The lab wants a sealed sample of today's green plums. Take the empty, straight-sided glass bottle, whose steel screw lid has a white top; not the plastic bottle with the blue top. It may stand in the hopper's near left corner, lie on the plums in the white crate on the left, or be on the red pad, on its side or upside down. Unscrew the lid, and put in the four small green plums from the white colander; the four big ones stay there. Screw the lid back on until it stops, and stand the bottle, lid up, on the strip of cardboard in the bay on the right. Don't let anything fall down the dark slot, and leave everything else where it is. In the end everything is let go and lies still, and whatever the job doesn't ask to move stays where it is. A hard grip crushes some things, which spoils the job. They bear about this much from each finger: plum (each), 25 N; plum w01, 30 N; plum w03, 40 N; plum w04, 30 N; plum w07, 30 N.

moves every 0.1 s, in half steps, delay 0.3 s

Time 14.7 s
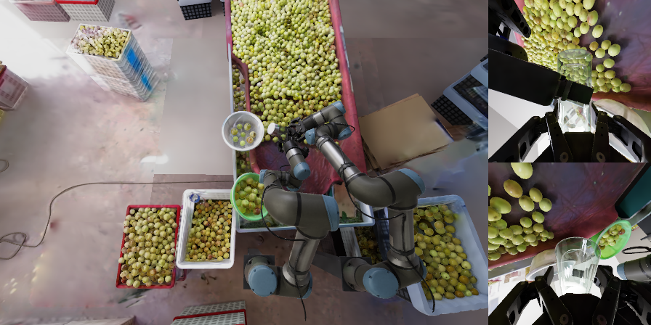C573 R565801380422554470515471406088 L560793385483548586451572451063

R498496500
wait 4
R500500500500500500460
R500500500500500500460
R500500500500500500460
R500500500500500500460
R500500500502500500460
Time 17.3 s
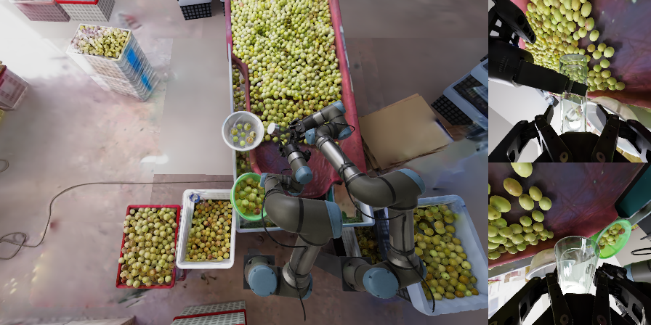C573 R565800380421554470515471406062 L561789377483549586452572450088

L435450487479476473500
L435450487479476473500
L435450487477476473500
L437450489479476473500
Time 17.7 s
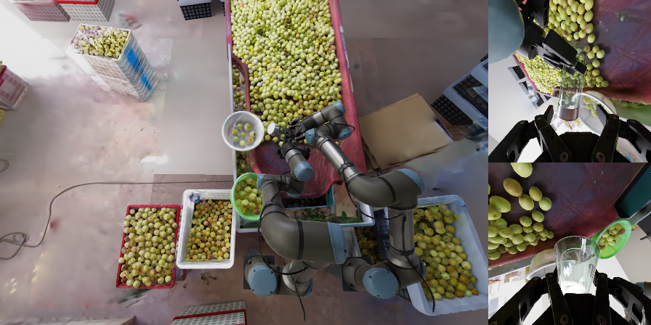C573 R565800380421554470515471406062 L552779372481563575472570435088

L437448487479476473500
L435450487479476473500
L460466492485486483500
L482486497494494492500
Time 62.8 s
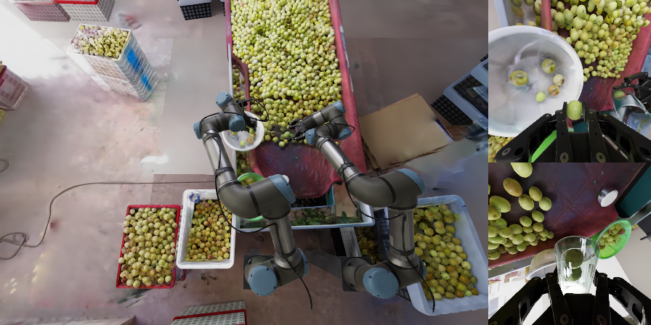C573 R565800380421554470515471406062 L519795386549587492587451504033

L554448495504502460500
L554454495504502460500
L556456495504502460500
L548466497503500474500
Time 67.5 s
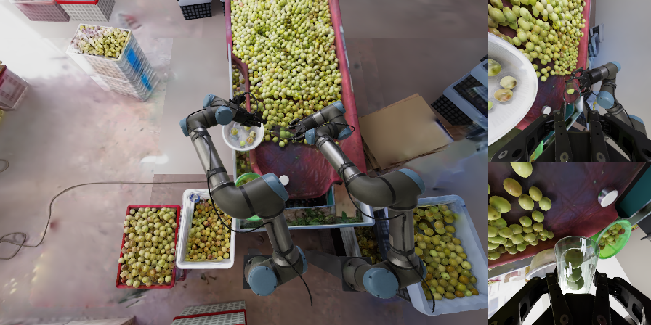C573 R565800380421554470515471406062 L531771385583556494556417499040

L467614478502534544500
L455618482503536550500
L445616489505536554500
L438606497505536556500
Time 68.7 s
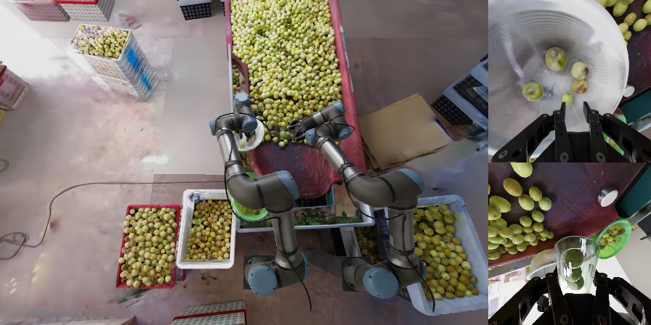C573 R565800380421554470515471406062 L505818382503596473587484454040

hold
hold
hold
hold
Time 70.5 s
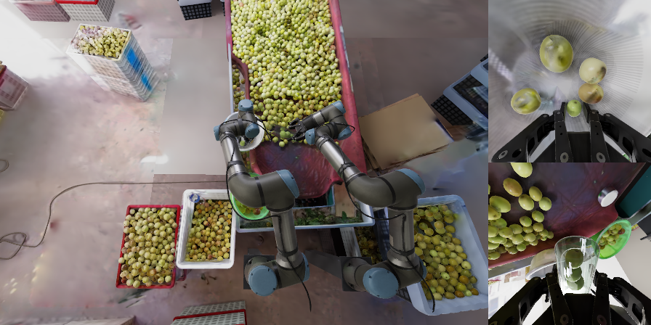C573 R565800380421554470515471406062 L504829380497596474587490451040

L500500500500500500491
L500500500500500500491
hold
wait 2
L503464510500498496500
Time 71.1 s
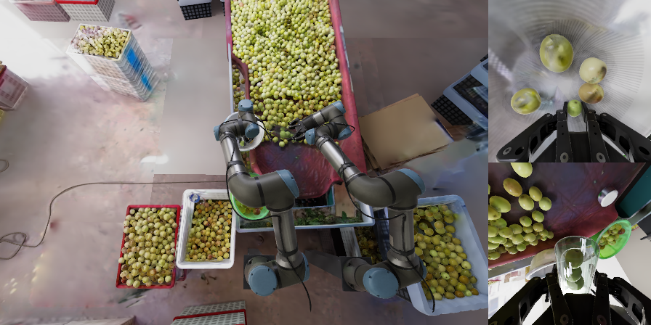C573 R565800380421554470515471406062 L503829380497596474587490451031

L507428518500494492500
L515410521501488480500
L519418517500482472500
L527428513500478466500
L535430510498478466500
L542438504498478466500
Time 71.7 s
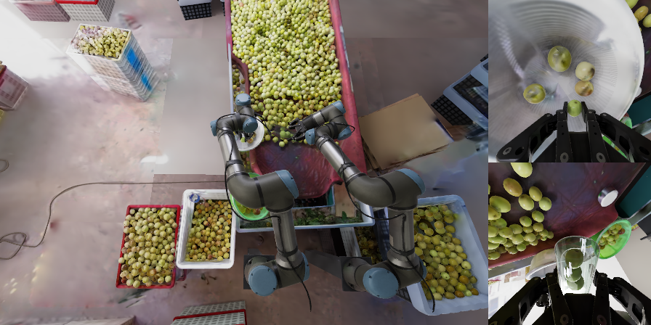C573 R565800380421554470515471406062 L505819383506596473588482456031

L544438504498478466500
L546440501498478468500
L548436503498478468500
L548438501500478468500
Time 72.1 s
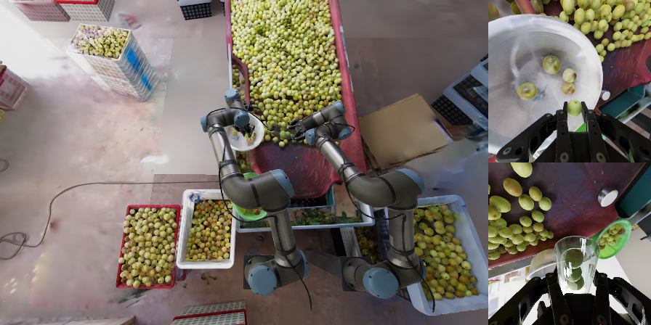C573 R565800380421554470515471406062 L512808384530592474587462468031

L548438501500478466500
L548438499500478466500
L548438501498480466500
L546438501498478466500
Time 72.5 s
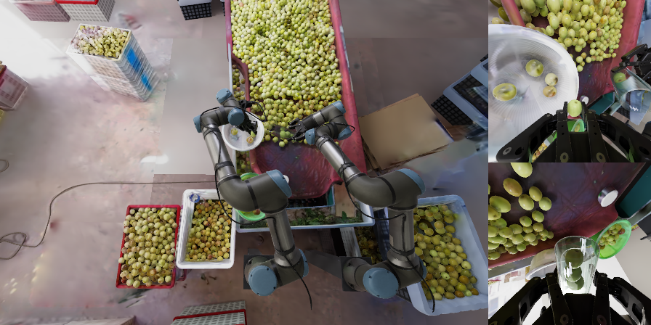C573 R565800380421554470515471406062 L521797384552583479581444481031

L546440501498478466500
L550442499498478466500
L554446499498480466500
L546456498499488480500
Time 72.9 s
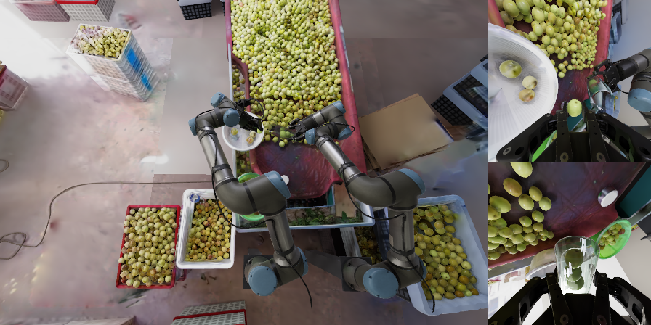C573 R565800380421554470515471406062 L529787384572569486568427492031

L538466498502494492500
L524482499
L516492501
L506498502
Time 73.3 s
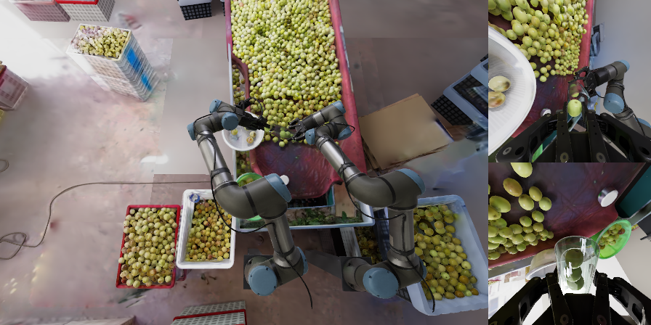C573 R565800380421554470515471406062 L538779384583555494555416500031

L506498500
L506498500
L508498500
L508496502
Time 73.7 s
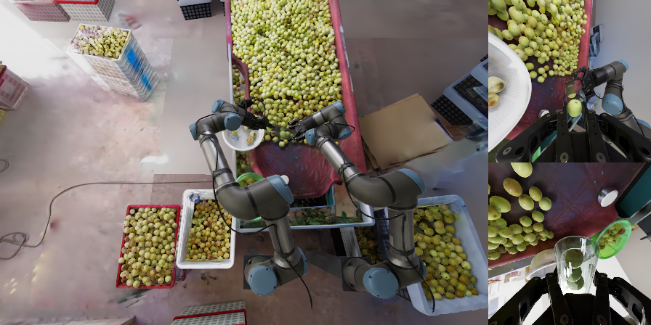C573 R565800380421554470515471406062 L540778384583555495555417499031

L508498500
L508496500
L506496500
L504494502
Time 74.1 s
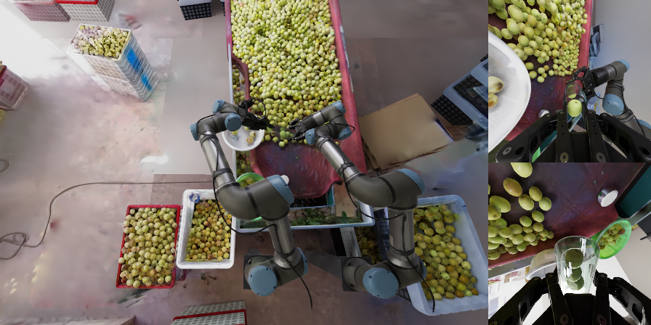C573 R565800380421554470515471406062 L541779383583555495555417499031

L502494502
L502494502
L502494502
L502494500
L502496500
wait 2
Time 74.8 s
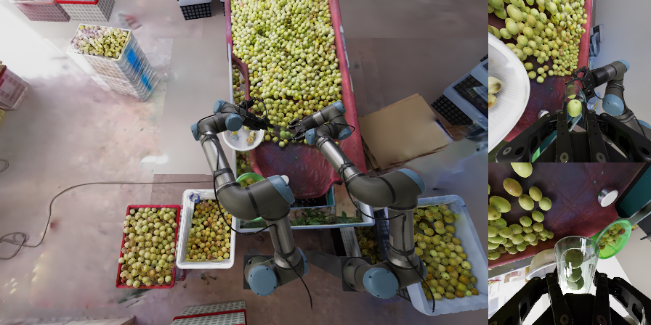C573 R565800380421554470515471406062 L542779384583555495555417499031

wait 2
L500500500500500500509
L500500500500500500509
L500500500500500500509
hold
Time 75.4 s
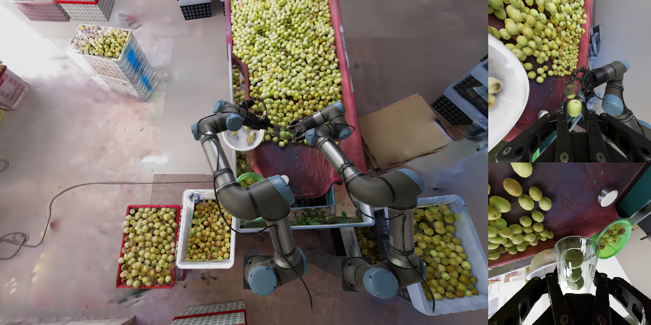C573 R565800380421554470515471406062 L542779384583555495555417499031

L482486501
L464474502
L466478502
L484496501
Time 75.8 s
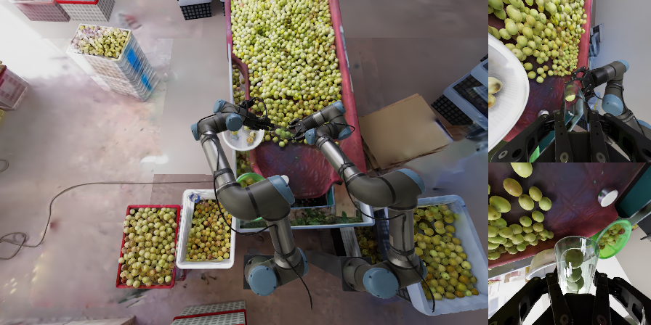C573 R565800380421554470515471406062 L542778383583555495555417499040

L498504500
L498504500
hold
hold
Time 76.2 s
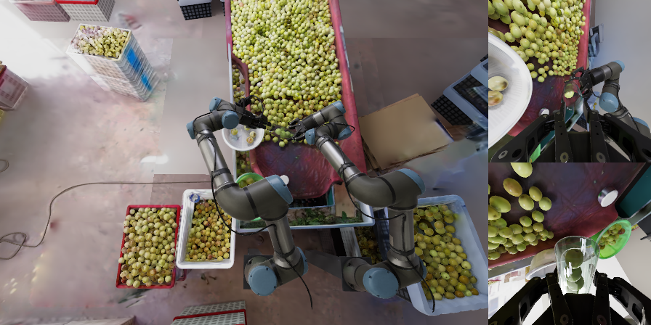C573 R565800380421554470515471406062 L538775384583555495555417499040

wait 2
L470478502500500500540
L438456503500500500540
L446462505500500500540
L478486501500500500535
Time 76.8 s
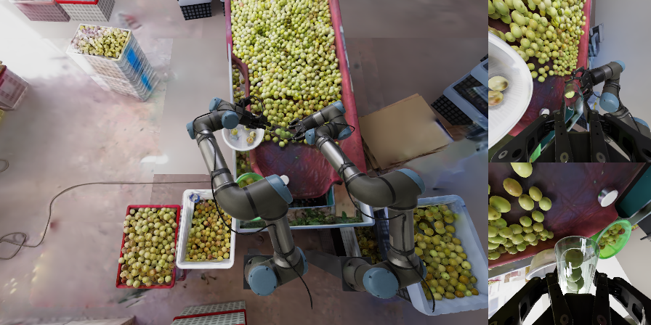C573 R565800380421554470515471406062 L537775384583555495555417499040

L502502500498500500522
L502500500500500500510
hold
hold
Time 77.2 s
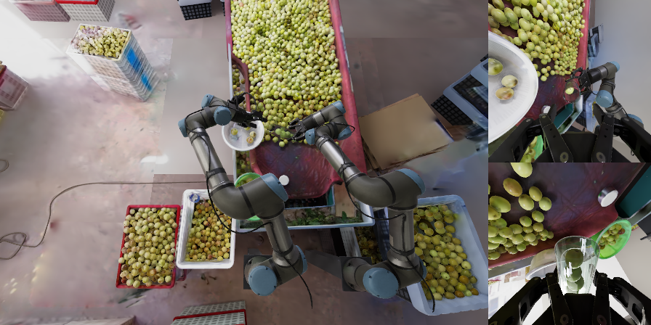C573 R565800380421554470515471406062 L530770384583555495555417499083

L502496500
hold
hold
hold
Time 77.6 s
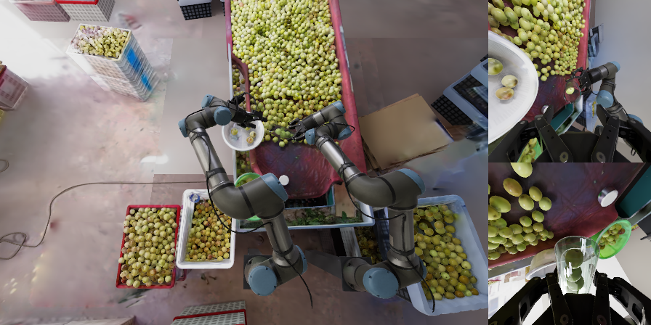C573 R565800380421554470515471406062 L530770384583555495555417499088

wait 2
L500502498498500502500
L502508492494496506500
L503516484491492513500
L507522476487486517500
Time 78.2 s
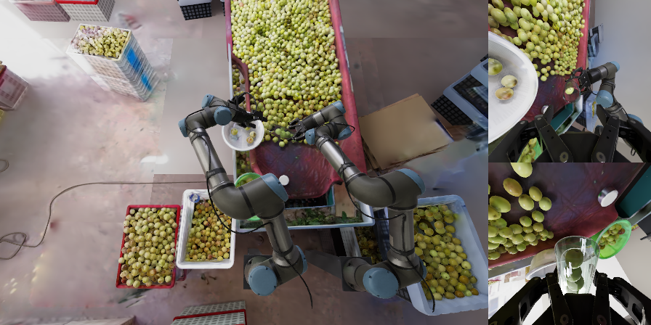C573 R565800380421554470515471406062 L530770384583555495555417499088

L506528470483482523500
L508534462481476525500
L508536458482472529500
L507536452484468529500
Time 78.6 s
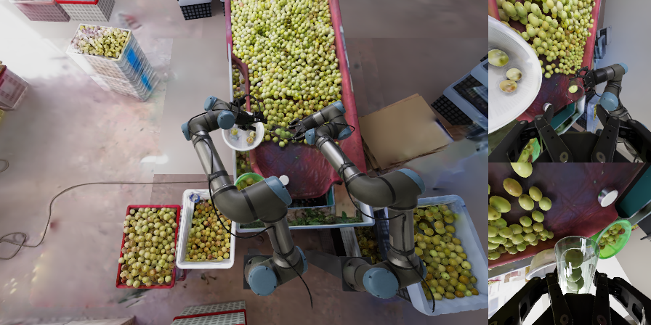C573 R565800380421554470515471406062 L531773381579561496562422508088

L507536450484464529500
L507534448487462527500
L507530450489462525500
L505526454493466520500
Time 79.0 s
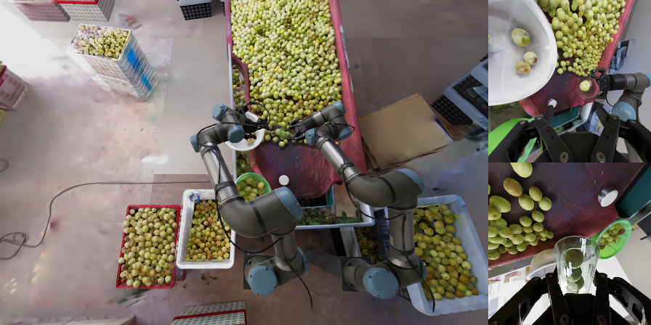C573 R565800380421554470515471406062 L532779373567574502571436529088

L504522460493470516500
L502516468497476512500
L501508480498484508500
L500504492500492504500
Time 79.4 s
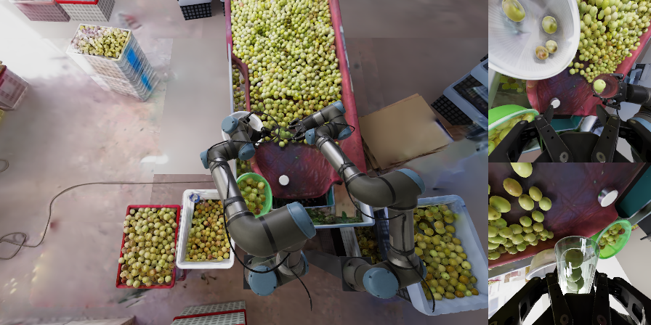C573 R565800380421554470515471406062 L533785364554584510570449549088

hold
hold
hold
hold
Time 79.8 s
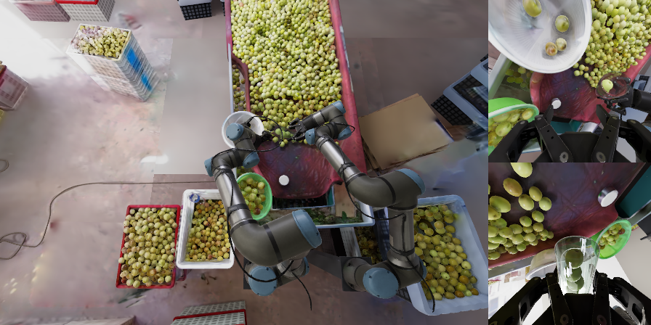C573 R565800380421554470515471406062 L534786361548586514568453556088

L504508498498500500500
L516528493494496502500
L533556486486492507500
L549586477481486513500
L560606469477480517500
L568620458477476519500
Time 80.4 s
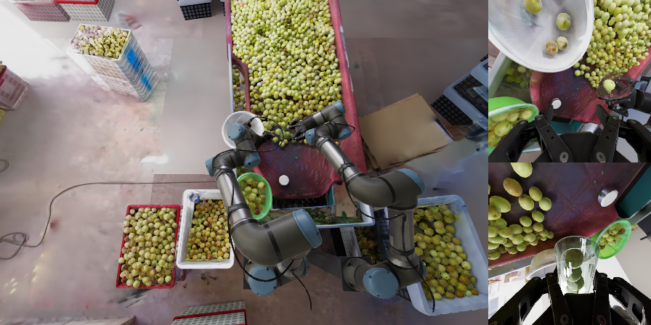C573 R565800380421554470515471406062 L535789360547587513567455558088

L573628450477472523500
L577630440479470525500
L574626432482468529500
L568618426485468527500
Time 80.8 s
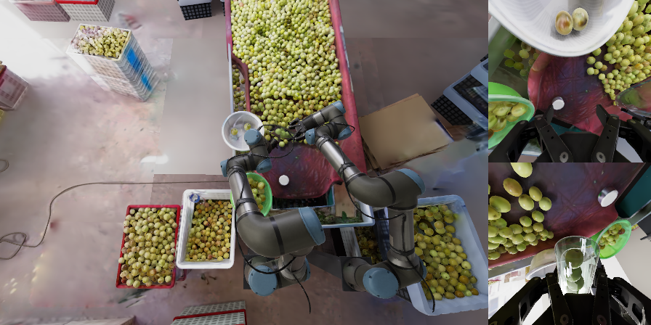C573 R565800380421554470515471406062 L546808354536593506563471572088

L562608425490468529500
L552596427493470524500
L544580431497472522500
L533564440499476518500
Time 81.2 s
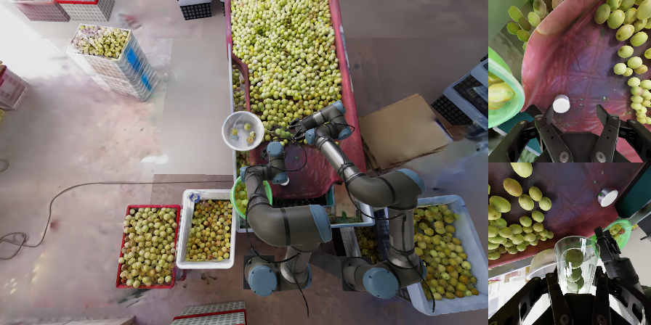C573 R565800380421554470515471406062 L560830341518598501551489586088

L523546453501482516500
L512528471501490510500
L505512488500496504500
L502504496
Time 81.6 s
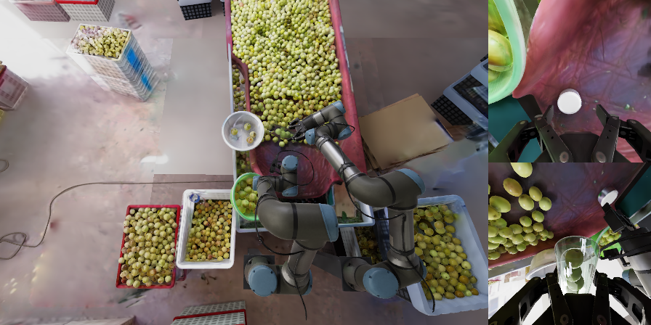C573 R565800380421554470515471406062 L567844330504600502536497593088

hold
hold
hold
L500528502
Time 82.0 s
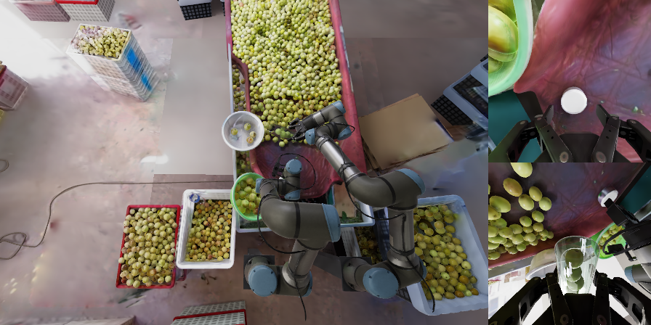C573 R565800380421554470515471406062 L569846327501600502533498594088

L500572504
L500588504
L500556502
L500516502
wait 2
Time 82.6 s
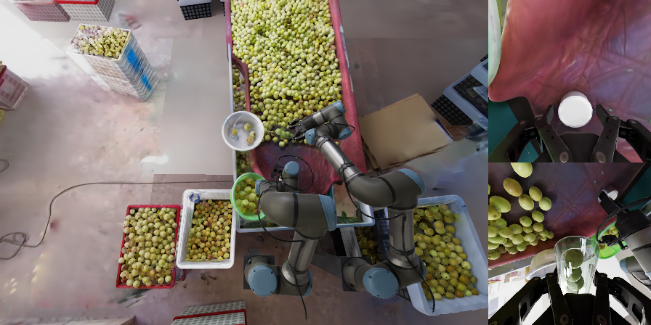C573 R565800380421554470515471406062 L569857327501600502533498594088

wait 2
L500500500500500500460
L500500500500500500460
L500500500500500500460
L500500500500500500460
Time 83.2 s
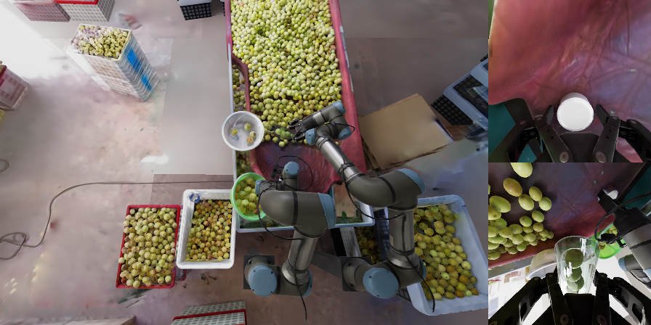C573 R565800380421554470515471406062 L569858327501600502533498594087

L500498500500500500460
L500498500500500500460
L496454504500498496460
L492410508500498494490
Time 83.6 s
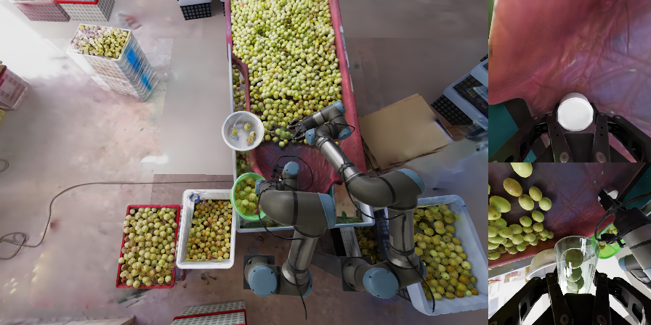C573 R565800380421554470515471406062 L569858327501600502533498594062

L475386525495494482490
L460398540493492474490
L443410557490488466490
L439414561492488466490
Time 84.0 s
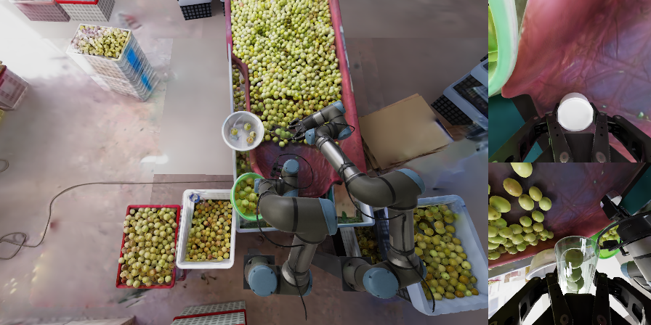C573 R565800380421554470515471406062 L568849328504600501532498595062

L437418565492488466490
L437416565492488466490
L437416563492490466490
L435416564492488466490
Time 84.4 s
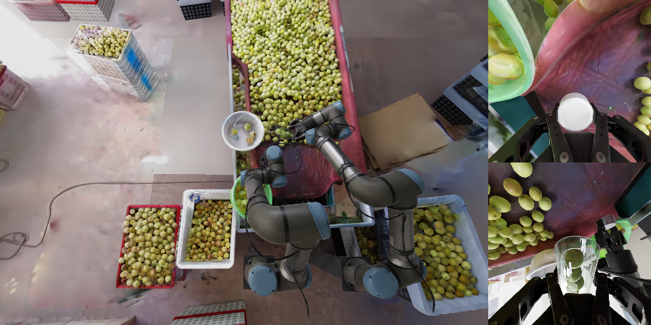C573 R565800380421554470515471406062 L558832338524597496525498597062

L437418565492488466490
L437420565490488466490
L437420563490490466490
L435420562490490466490
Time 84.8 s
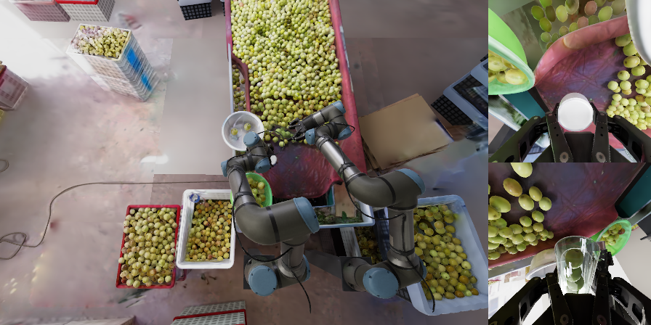C573 R565800380421554470515471406062 L547816350545589494517498598062

L448418567490488466490
L458416572492488466490
L492416577492488466490
L516418577492490466490
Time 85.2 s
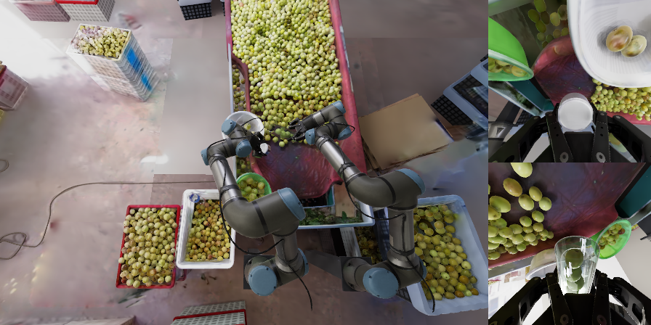C573 R565800380421554470515471406062 L535801362564577492510502599062

L546422578492492472490
L556424575493494478490
L541456546495496488490
L517482519
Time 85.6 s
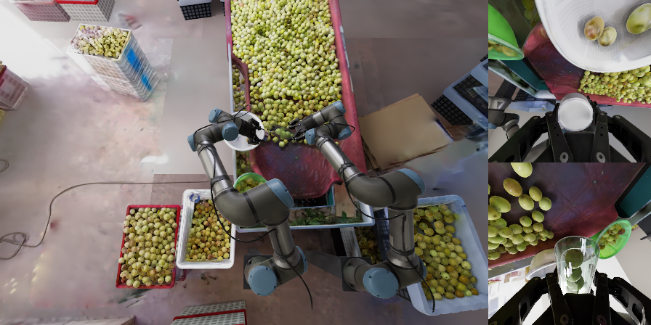C573 R565800380421554470515471406062 L534785376579561494503505600062

L502504498
hold
hold
hold
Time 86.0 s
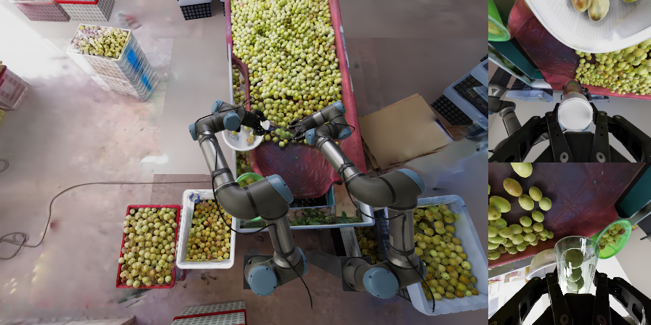C573 R565800380421554470515471406062 L540778384583555494502508600062

hold
L506502500
L512506499
L516508499
L516508499
L514506499
L514506499
L512506499
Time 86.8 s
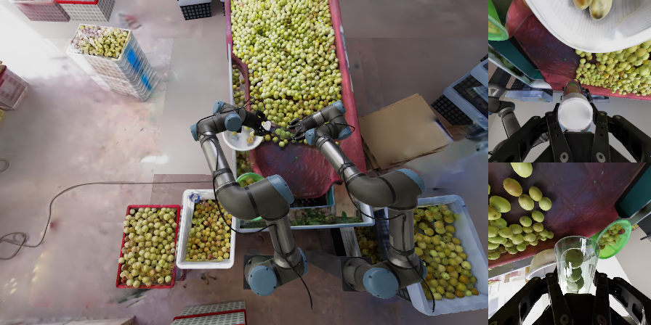C573 R565800380421554470515471406062 L542779383583555494502508600062

L512504499
L510504499
L510502499
L508502500
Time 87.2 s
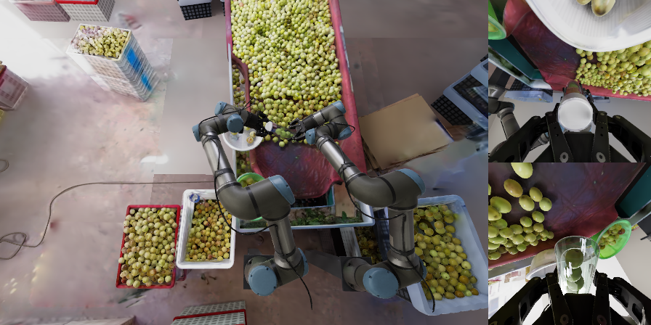C573 R565800380421554471515471406062 L544781383583555494502508600062

L508502500
L506502500
L506502500
L506500500
